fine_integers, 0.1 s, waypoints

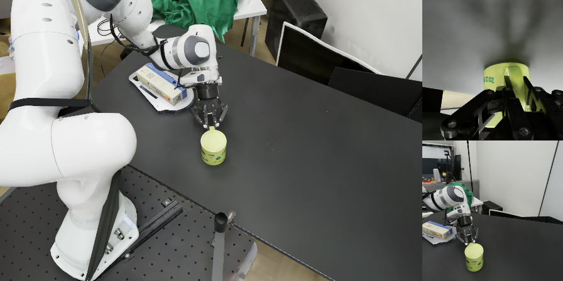R 444 -41 56, -52 -44 -73, 61 -79 4, 18. Camera -144 -395 1010, 48 29 -83, 51 -86 0
44443,-4145,5628,25605,8549,-9828,1766

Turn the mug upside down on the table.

43204,-4691,5252,25646,8536,-10568,13
